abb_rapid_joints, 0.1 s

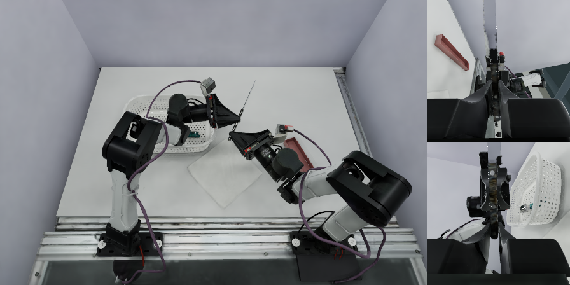R joints 41 93 20 77 7 80, 301 -28 181, 83 55 7, 15 -10 -98, 12. L joints -24 123 64 71 60 -90, 360 -35 191, 9 -99 10, -17 9 98, 12. Camera -114 43 856, 50 -1 -87, -1 -100 0
T_ROB_R: MoveAbsJ [40.6,93.0,19.6,77.4,7.4,80.1], vmax, fine, tool0;
T_ROB_R: g_MoveTo 11.8;
T_ROB_L: MoveAbsJ [-23.8,123.3,63.9,70.6,60.4,-90.4], vmax, fine, tool0;
T_ROB_L: g_MoveTo 11.8;

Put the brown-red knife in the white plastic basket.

T_ROB_R: MoveAbsJ [40.2,93.3,19.6,78.7,6.7,79.7], vmax, fine, tool0;
T_ROB_R: g_MoveTo 0.0;
T_ROB_L: MoveAbsJ [-24.0,123.1,64.1,70.7,60.8,-90.2], vmax, fine, tool0;
T_ROB_L: g_MoveTo 0.0;
